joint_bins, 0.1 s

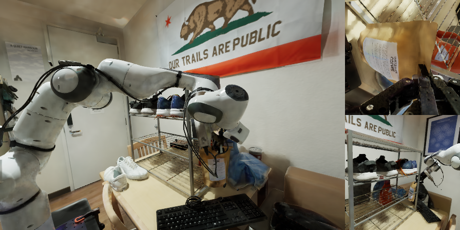R joints -20 31 -24 -85 58 104 -19, 653 -310 279, 46 50 -73, 50 54 68, 3. Camera 86 -651 527, 67 73 -12, 73 -68 -7

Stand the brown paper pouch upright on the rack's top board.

128 128 128 128 128 128 128 0
